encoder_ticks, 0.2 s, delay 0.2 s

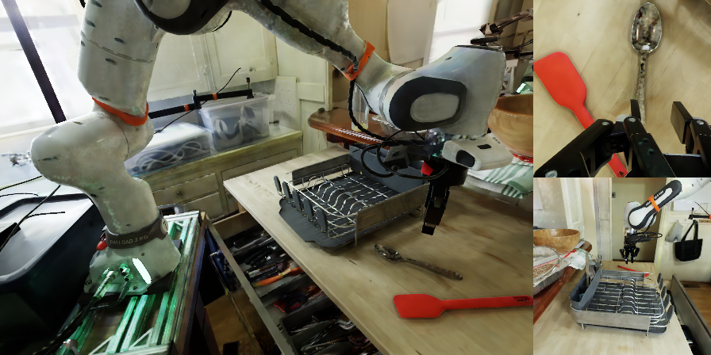R joints -17 34 7 -98 -3 129 29, 651 -107 125, -5 5 -100, 62 78 1, 32. Camera 293 -541 503, 4 90 -43, 99 -10 -12
1859,2431,2132,933,2016,3518,2382,32

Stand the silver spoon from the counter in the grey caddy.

1848,2557,2134,1076,2024,3450,2361,32
